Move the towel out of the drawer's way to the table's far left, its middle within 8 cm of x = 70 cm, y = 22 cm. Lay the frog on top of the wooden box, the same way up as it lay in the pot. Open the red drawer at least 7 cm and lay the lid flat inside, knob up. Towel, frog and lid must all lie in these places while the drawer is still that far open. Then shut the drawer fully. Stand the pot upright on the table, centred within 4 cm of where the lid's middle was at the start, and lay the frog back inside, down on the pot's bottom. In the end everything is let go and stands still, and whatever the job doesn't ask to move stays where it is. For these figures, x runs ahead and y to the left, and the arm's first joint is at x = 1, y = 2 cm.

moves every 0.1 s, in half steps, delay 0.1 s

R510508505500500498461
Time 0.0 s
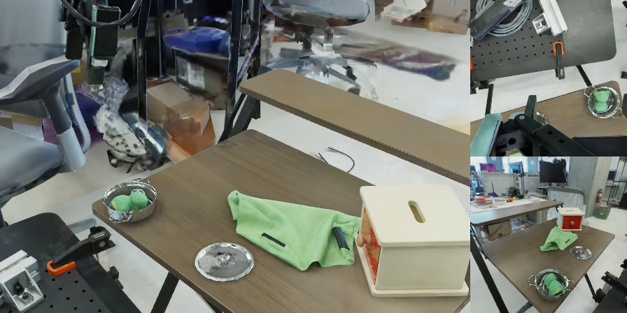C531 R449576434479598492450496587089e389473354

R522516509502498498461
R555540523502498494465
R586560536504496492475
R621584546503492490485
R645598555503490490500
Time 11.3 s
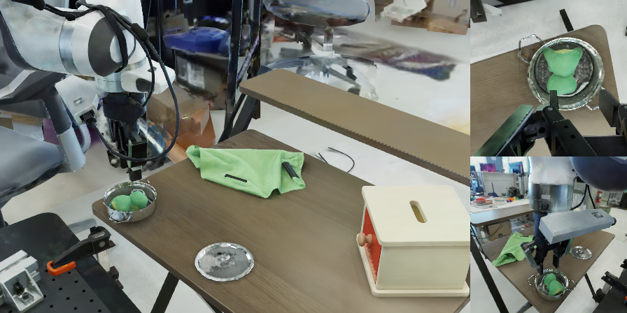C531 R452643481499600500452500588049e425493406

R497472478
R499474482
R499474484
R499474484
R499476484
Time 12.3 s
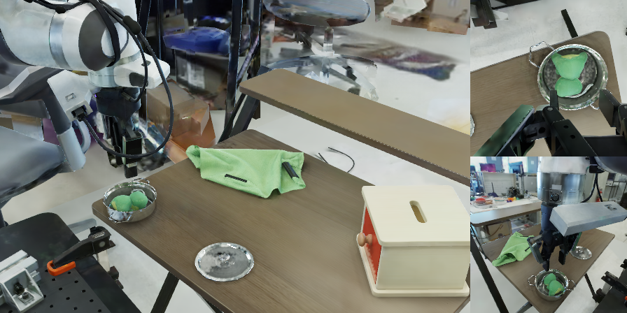C531 R451638477500600500453500588049e422489402

R500504504
R500504504
R500504504
R502504504
R502504504
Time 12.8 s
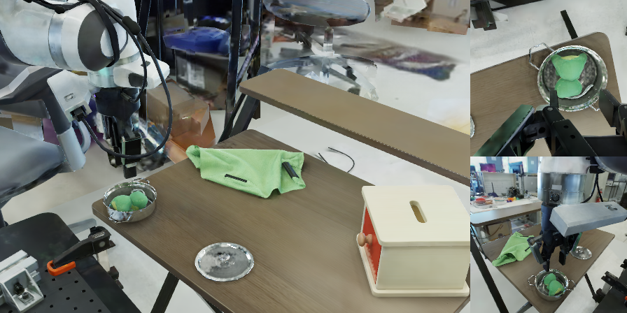C531 R451639477500600500453500589049e422490402

R502504504
R502504504
R502504504
R502504504
R502504504
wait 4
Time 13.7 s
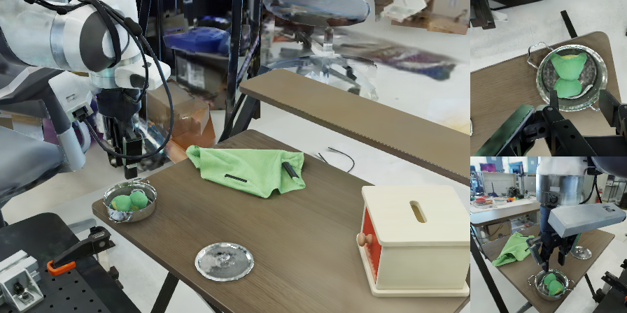C531 R451639478500600500453500588049e423490403

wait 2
R500512498
R500526498
R500556498
R500580502
R502588508
R503590510504498498500
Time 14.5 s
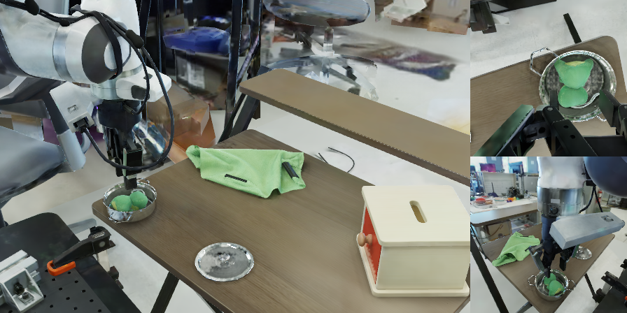C531 R451647476499600498453501588049e424494406

R505574512506498498500
R505558514506498496500
R507538514506498496500
R507526514506498496500
R505516512506498496500
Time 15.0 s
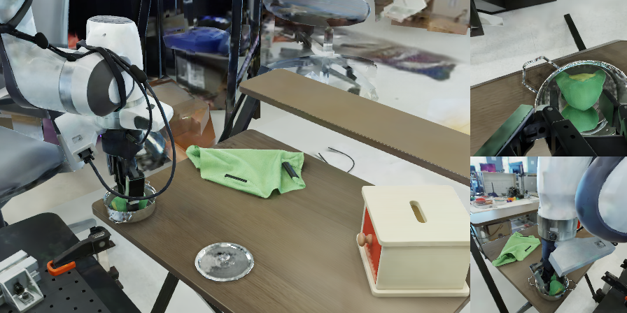C531 R451658476498600498453501588049e427501413

R505512510506498496500
R505508510504498496500
R502504508504498496500
R502502508504498496500
R502502506
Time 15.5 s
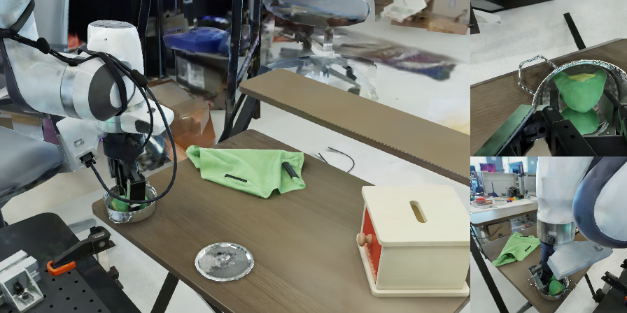C531 R451659477499600499453501588049e427502414

R502502506504498498460
R502502506504500498460
R502502502504500498460
R502500500502502498466
R500500498502502500473
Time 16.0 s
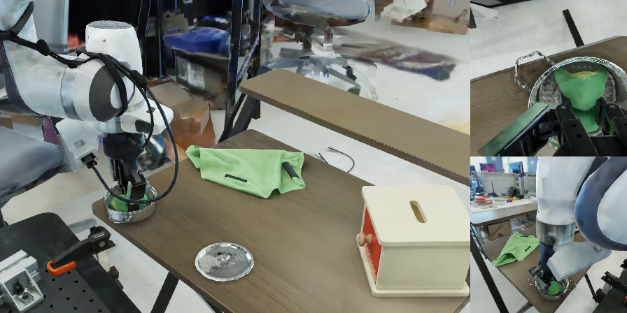C531 R451660478500600500451500587027e427503414

R498500496500502500473
R498500496500502500473
R498500496
R498500496
R498500496
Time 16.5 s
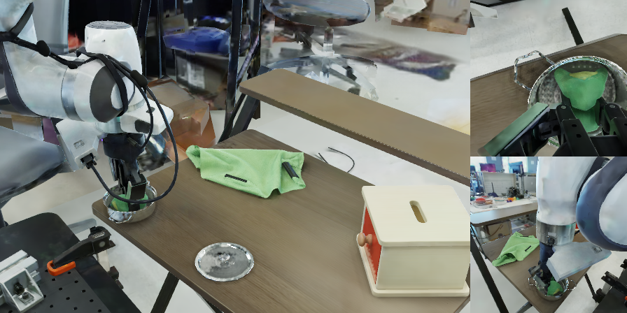C531 R451660478501600501452500588027e427502414

R498500496
R498500496
R498486496
R498472496
R498432494
R500392494
R517366487
R533354476
R572374458
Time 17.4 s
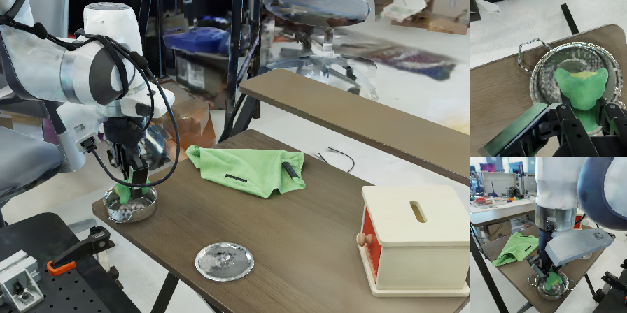C531 R455647479502600502453500589027e426496408

R605402444496496506490
R633428435496496506490
R647444436498496508490
R651450444498496508490
R654448454498496508490
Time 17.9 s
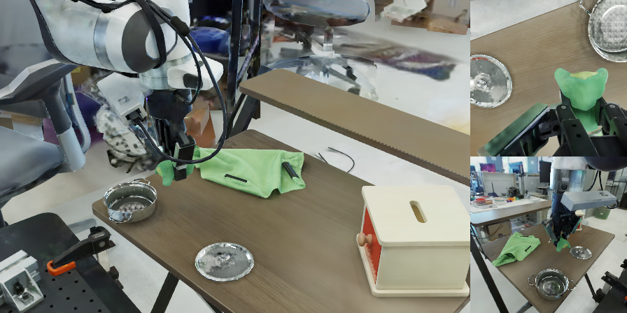C531 R481635467503600501454501589027e430490397

R656448460500494508490
R656450464500494508490
R658456466500494508490
R661462468500494508490
R665468469500494508490
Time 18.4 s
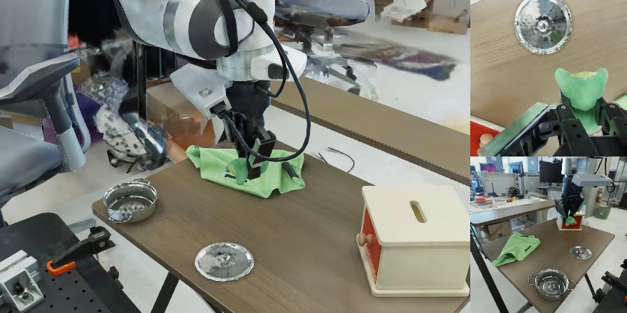C531 R513626455504600500455502589027e439492391

R667474471501494510490
R669480473503494510490
R671486475503494510490
R671494475505494510490
R671498477504494508490
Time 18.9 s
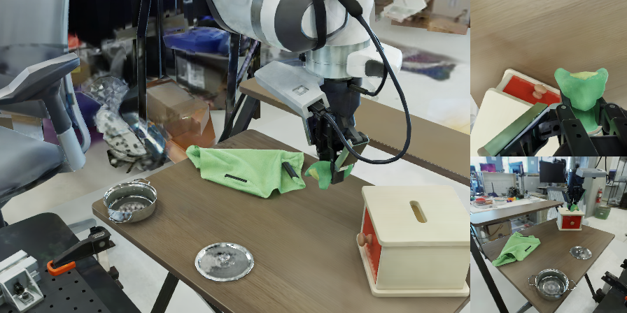C531 R541621444504600498455503589027e450500389

R653510484504492508490
R636520491506492508490
R596538507506492508490
R565550519506492508490
R536548528506492508490
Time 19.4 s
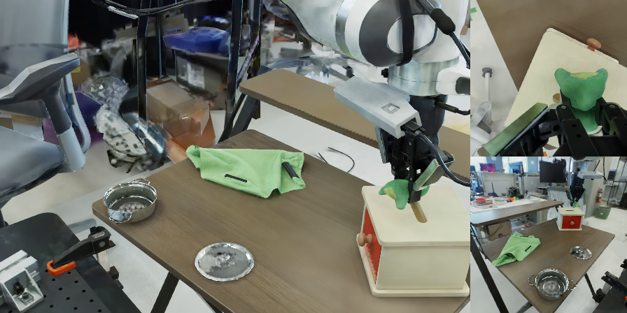C531 R566625435503600498455503589027e463515388

R518538531506492508490
R508520530506492508490
R503508528506492508490
R499498526506494508490
R497498526506494508490
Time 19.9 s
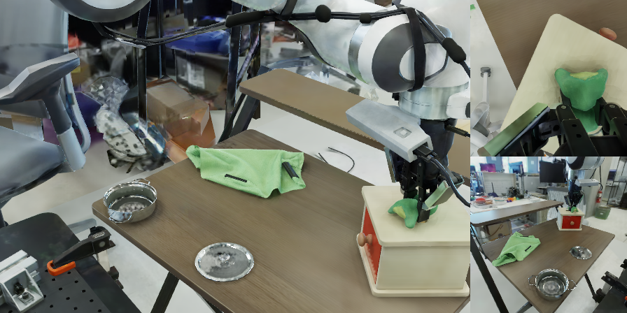C531 R570632436503600497455504589027e467524390

R495498524506494506490
R495498524506494506490
R495496524506494506522
R495496524506494506522
R495496524506494506522
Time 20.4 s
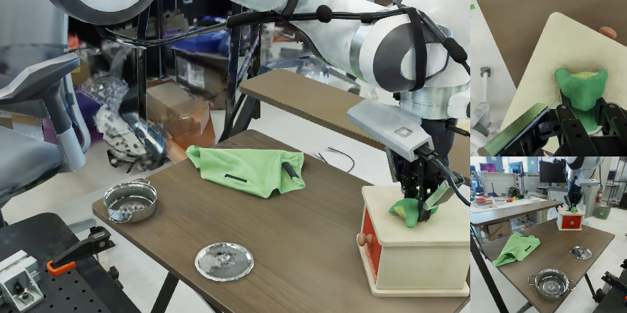C531 R570633437502600498455503589036e467524390

R495496520506494506513
R497496514504496504500
R498496508
R500496502
hold
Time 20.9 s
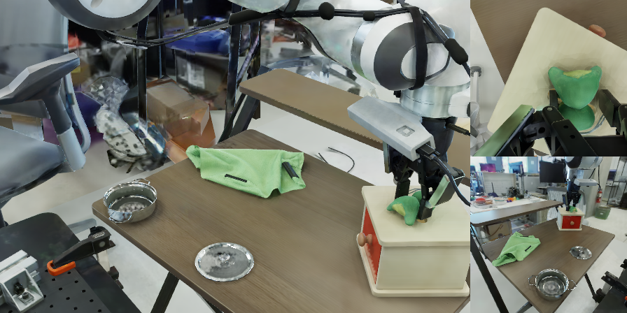C531 R569632439500600501452499588049e467526390

hold
R500488498
R500478498
R498448498
R494422496
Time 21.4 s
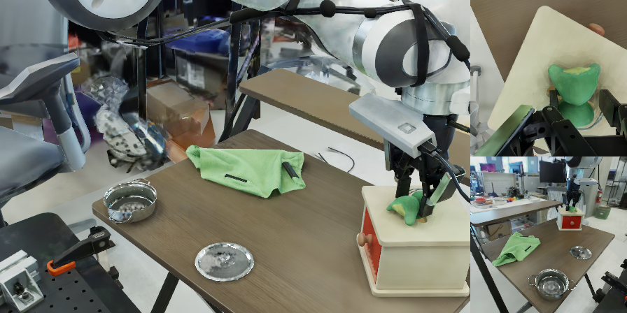C531 R570631440500600501452499588049e466524390

R472418495502506494500
R450420493503512488500
R411448489505522478500
R407470485503522480500
R371486477505530474500
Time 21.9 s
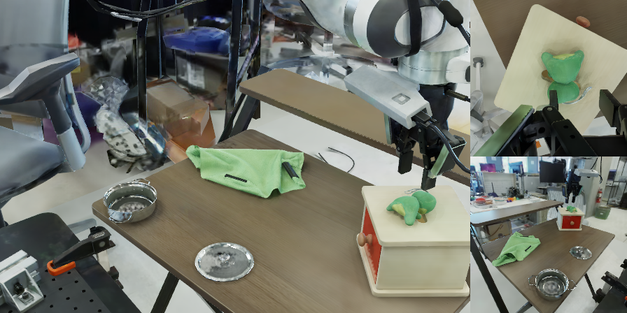C531 R567620442508600504457500590049e460514390

R356502469508538464500
R344514466510544455500
R354542464510544453500
R370564469514544455500
R407572475514538461500
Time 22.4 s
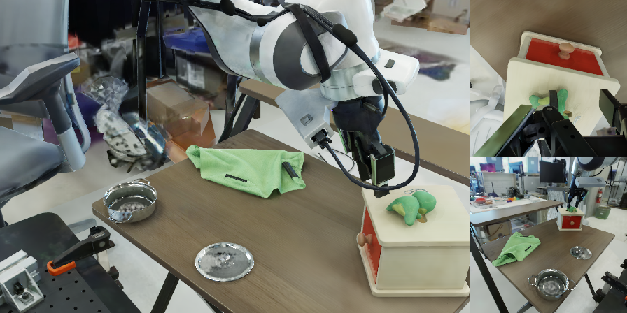C531 R551626441535594502481505598049e447501396

R439574481514532467500
R465558488513522475500
R484546493509516482500
R488528493507510490500
R490512493508506494500
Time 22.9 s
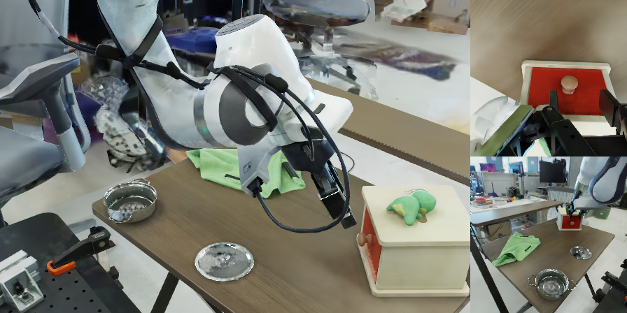C531 R545637439549587500495503600049e439505409

R488502495508504496500
R488498495508502498500
R484500497506502500500
R480502497506502500500
R480504497
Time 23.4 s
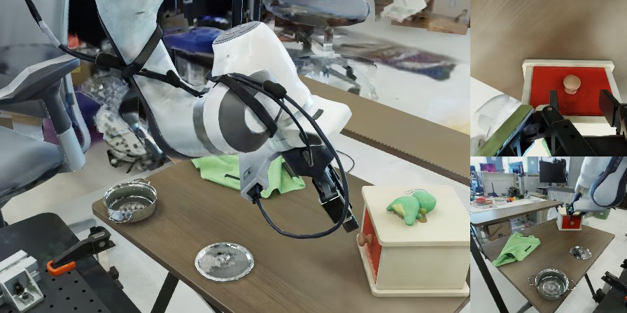C531 R546637439551586501496501600049e439506410

R482502497
R486500497
R492496498
R498494498
R500492498
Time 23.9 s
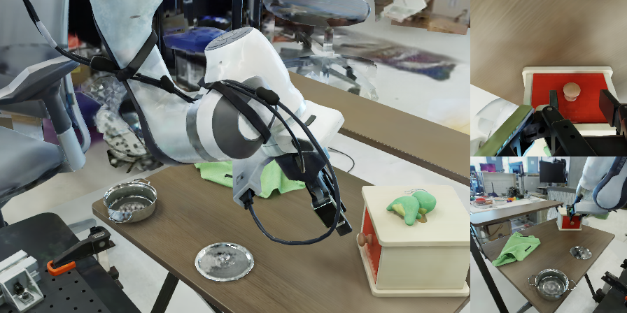C531 R543638438551586502497500600049e438506410

R500492500
R498494500
hold
hold
hold
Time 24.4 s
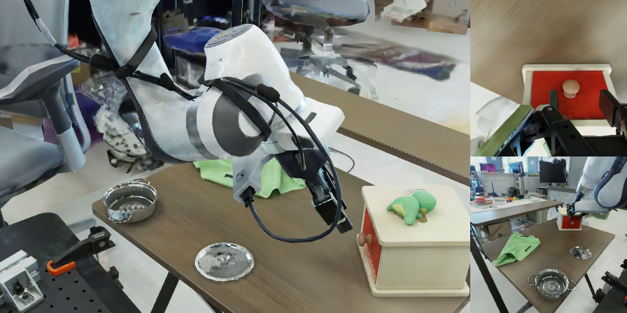C531 R543637438551586502496499600049e439506410

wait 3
R508512500
R516522501
R532540502498504500500
R548560503
R556566507
R559568511
R553562511
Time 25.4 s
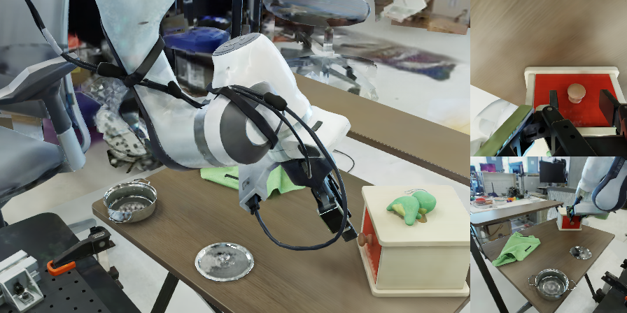C531 R547642437550587501497501600049e441509411

R547554514
R537542514
R529532513
R521524513
R517520511
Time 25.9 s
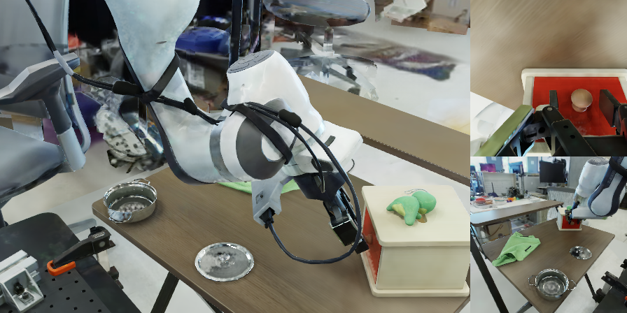C531 R551647438551586500497501600049e445515412

R515518509
R510514505
R506508502502502500460
R502502500500502500460
R500498500500500500460
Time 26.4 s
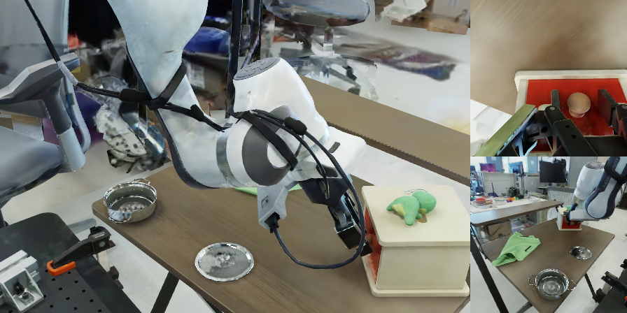C531 R553650439551586501499500600035e447518412

R498496498500500502466
R496496498500500502476
R496496498500500502477
R496496498500500502477
R496496498
R496496498
R496496498
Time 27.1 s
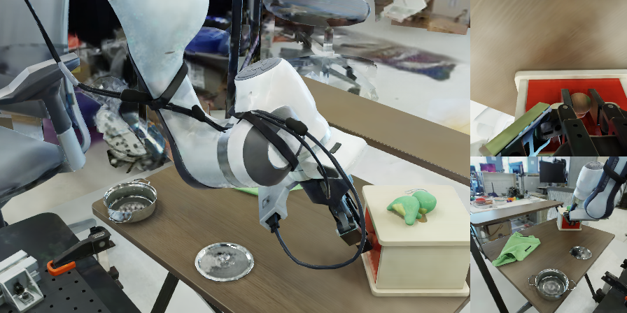C531 R553650439550586501499500600024e447518412

R496496498
R496496498
R496496498
R498496498
R498496498
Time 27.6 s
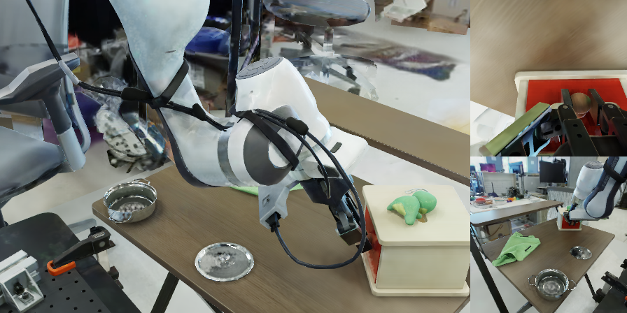C531 R553649439550587501499500600024e447518412

R498496498
R498496498
R498496498
R498496498
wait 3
R488498501
R476498501
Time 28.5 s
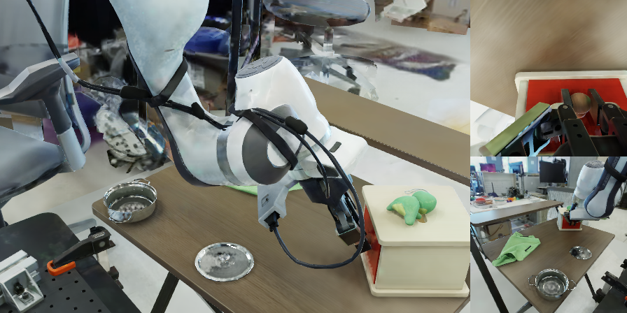C531 R552649439549587501499500600024e446517412

R450498501
R426500502
R410500501
R400500501
R402498501
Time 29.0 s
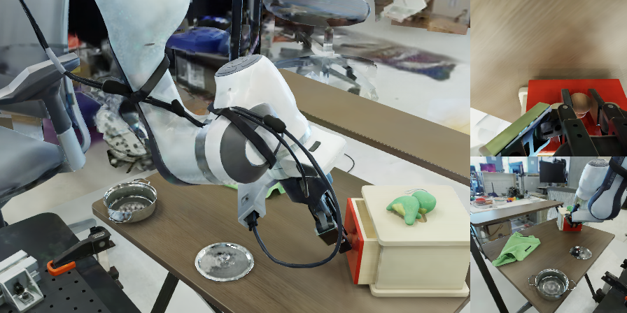C531 R541650439548588501498501600024e441513414

R408496501
R430496500502502494490
R450496499502502494490
R474496499502502494490
R492496500502502494490
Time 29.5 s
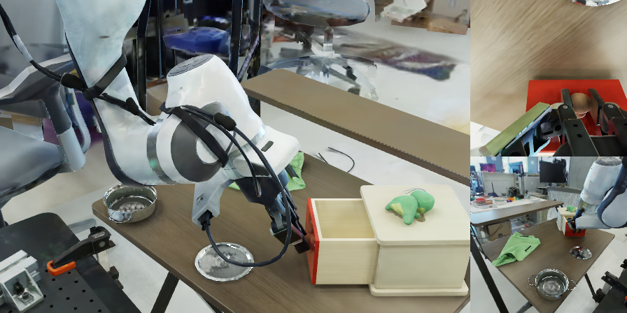C531 R527650439548588500498501600024e432510418

R504496500504502494490
R508496500504502494490
R510496499504502494490
R510496501502502494490
R510496501502502494490
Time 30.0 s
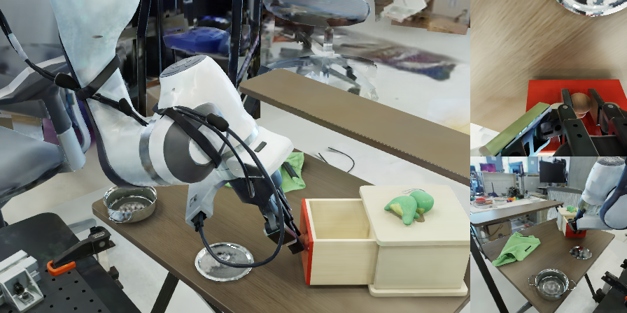C531 R526650438548587501498501600024e430510418

R510496503
R510498503
R510500503
R508502504
R508502504
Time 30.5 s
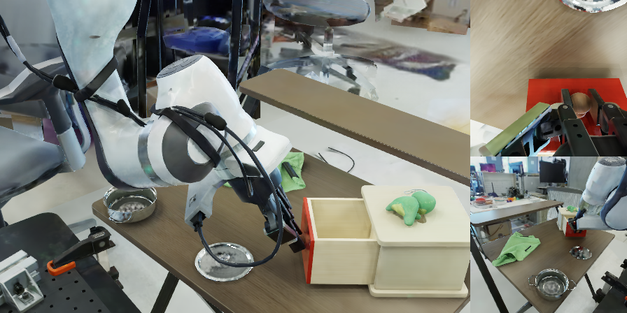C531 R527649438550586501499500600024e429511419

R506502504
R506500504
R504500506
R504500504
R502500504
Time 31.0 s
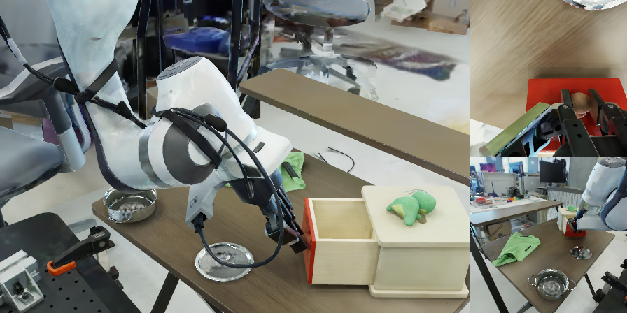C531 R527649438551586501499500600024e429511420

hold
hold
hold
hold
hold
R498502500500500502520
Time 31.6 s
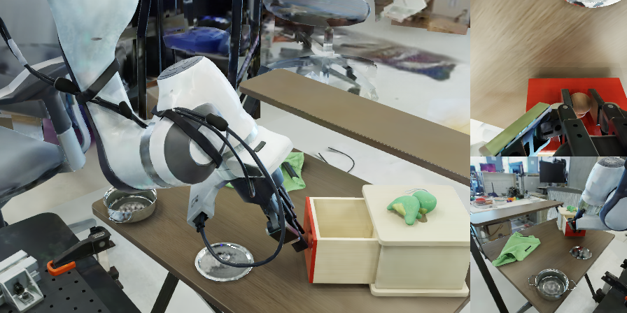C531 R528649439551586501499500600024e429511420

R498502500500500502520
R498502500500500502520
R496504496500500502511
R484500493
R472494491
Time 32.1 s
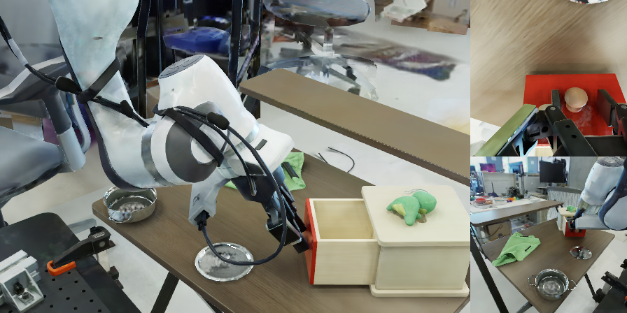C531 R528648439551586501498499600044e428511420

R438484493498502504500
R404474495
R368480499500504506492
R342490500500504506492
R348500496500506508495
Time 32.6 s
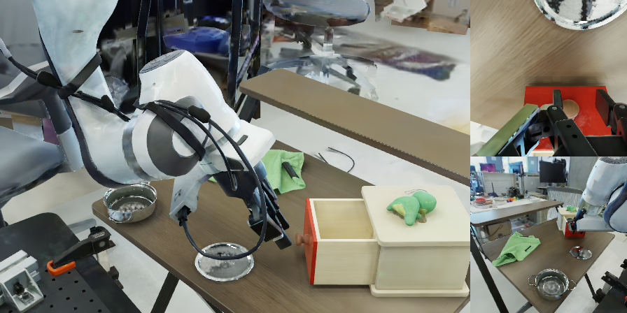C531 R518647441550586501497500600039e423509421

R367502491500506506500
R405498485502506504500
R437492483
R465488482
R481484483
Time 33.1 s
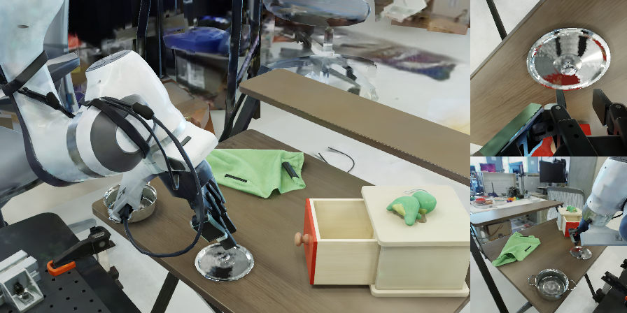C531 R498650442547588500498501600036e410506423

R487482485
R489484487
R487484489
R487486491
R490490495
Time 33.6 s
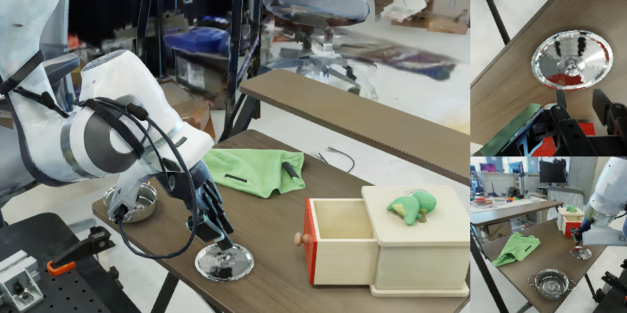C531 R497649441547588500500500600036e409505422

R494494498
hold
hold
R506500500
R506502500
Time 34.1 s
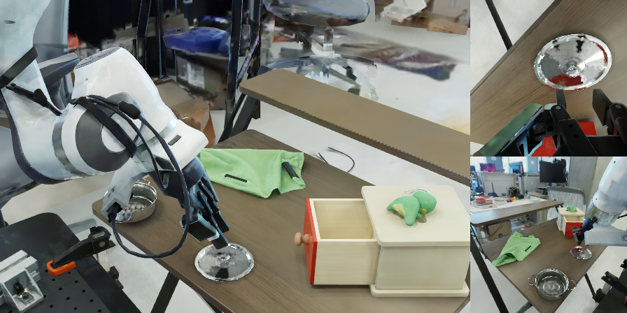C531 R496648440547588501501499600036e408504422

R504502500
R504502502
R504502502
R504502502
R504502502
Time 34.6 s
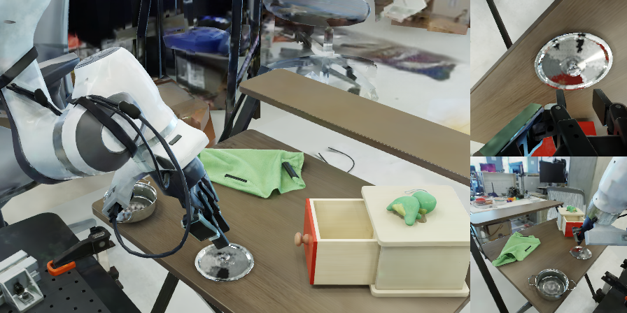C531 R497648441547588501500499600036e409505422

R502502502
R502502502
R502502502
R502502502
R502502502
R502502502
R502502502
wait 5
R502514500
R504526500
R508538500
R510546501
R510544501
R508542504
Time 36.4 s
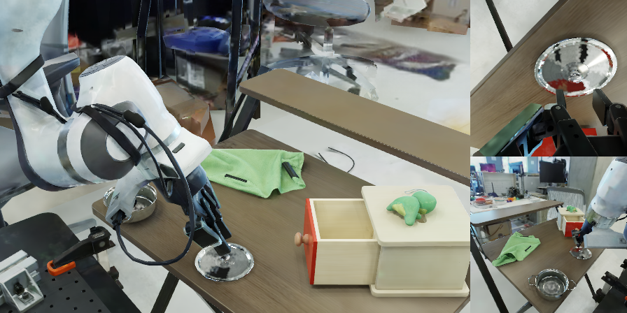C531 R497653440547588500500500600036e411508424

R506532504
R504526504
R504518504
R502514504
R500510504
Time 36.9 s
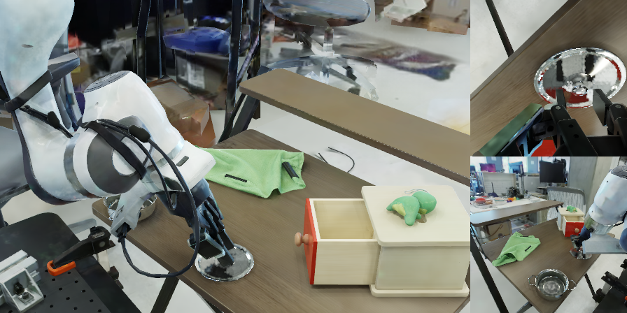C531 R498657440547588500499501600036e413512426

R500506504
R498504504
R498504504
R498504502502502500464
R498504502502502500464
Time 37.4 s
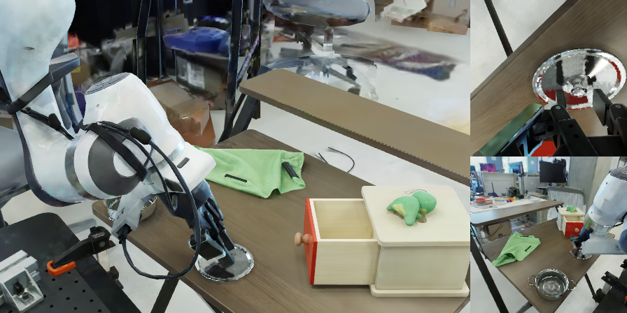C531 R498658441547588500499500600033e413513426

R500502500500502500468
R500502500500502500478
R500500500500500500484
R500500500500500500484
R500488500500500500484
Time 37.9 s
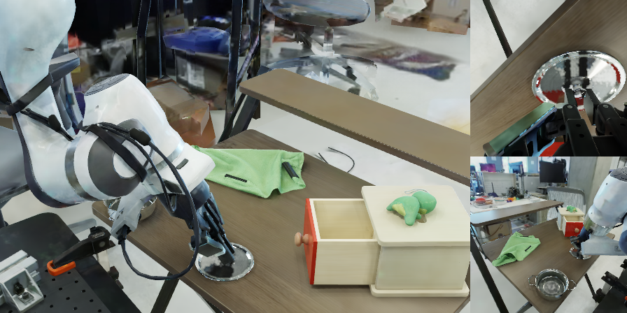C531 R498658441547588501500499600017e413511425

R500476500
R500444500500500504490
R502414498499500510490
R518388495499500518490
R529372488497496526490
R555362483498494534490
R581356478498494538490
